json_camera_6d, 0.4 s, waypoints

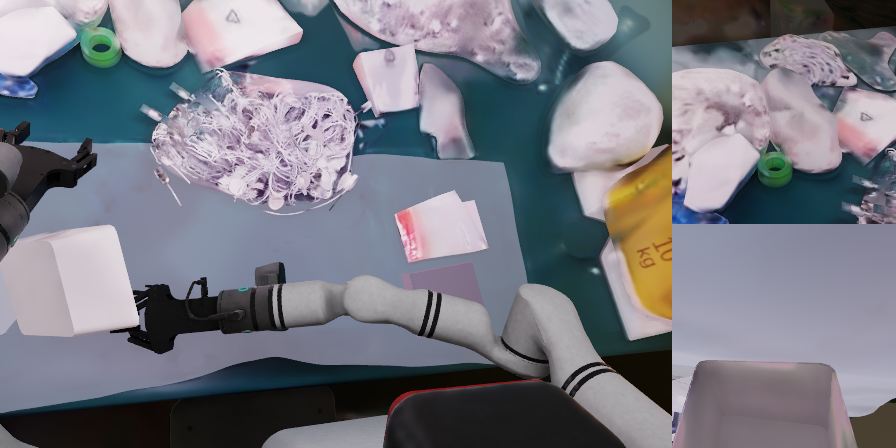R -280 128 679, -99 11 5, 10 99 -9, 12. L -331 -96 609, -4 -60 80, 94 25 23, 64. Camera 858, 29 -25 -92
{"right": {"position": [-0.280, 0.128, 0.679], "rotation": [0.061, 0.089, 0.994, 0.101, 0.990, -0.095], "gripper": 0.012}, "left": {"position": [-0.331, -0.096, 0.609], "rotation": [0.337, -0.761, -0.555, 0.941, 0.247, 0.233], "gripper": 0.064}}

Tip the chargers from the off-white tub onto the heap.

{"right": {"position": [-0.291, 0.131, 0.681], "rotation": [0.051, 0.103, 0.993, 0.107, 0.988, -0.108], "gripper": 0.000}, "left": {"position": [-0.331, -0.096, 0.609], "rotation": [0.337, -0.761, -0.555, 0.941, 0.247, 0.233], "gripper": 0.064}}
